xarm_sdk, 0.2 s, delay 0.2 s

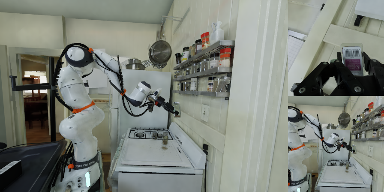R 540 -113 345, 55 -67 -50, 55 74 -39, 41. Camera 50 -588 506, 44 89 -8, 90 -44 5
arm.set_servo_cartesian([540.4, -113.0, 345.0, -141.5, 50.6, 174.9])
arm.set_gripper_position(402)

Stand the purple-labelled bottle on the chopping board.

arm.set_servo_cartesian([538.8, -105.5, 204.4, -174.5, 54.6, 136.5])
arm.set_gripper_position(19)
